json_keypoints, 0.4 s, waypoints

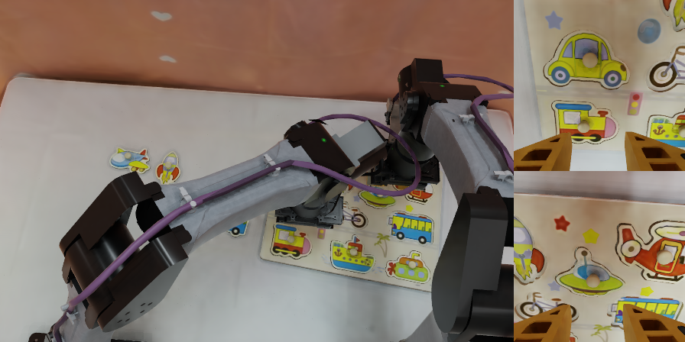R 320 -226 62, -3 1 -100, -4 -100 -1, 30. L 248 -84 69, 3 -2 -100, -3 -100 2, 31. Camera 24 -26 813, 37 3 -93, 8 -100 0
{"right": {"points": [323.5, -227.6, 182.4, 321.0, -201.2, 62.7, 319.1, -251.3, 62.2]}, "left": {"points": [244.1, -81.7, 189.2, 246.9, -109.6, 69.8, 248.4, -58.7, 68.8]}}

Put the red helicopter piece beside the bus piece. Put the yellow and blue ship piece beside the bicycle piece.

{"right": {"points": [338.8, -278.8, 170.3, 337.2, -253.6, 50.2, 337.1, -305.0, 50.5]}, "left": {"points": [218.0, -149.8, 186.8, 218.3, -173.5, 66.5, 218.0, -122.4, 67.2]}}
